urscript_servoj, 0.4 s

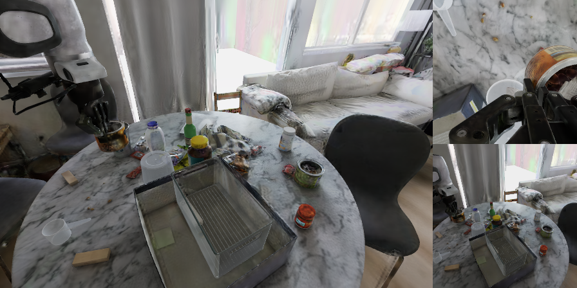R joints -9 -3 15 -135 -2 134 59, 493 52 203, 0 -3 -100, 78 62 -2, 5. Camera 298 -462 504, 67 46 -58, 57 -82 1
servoj([-0.1530, -0.0465, 0.2698, -2.3600, -0.0322, 2.3306, 1.0263])
rq_move(240)

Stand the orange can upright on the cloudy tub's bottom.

servoj([-0.2041, -0.0551, 0.2008, -2.3045, 0.0133, 2.2726, 0.8549])
rq_move(255)
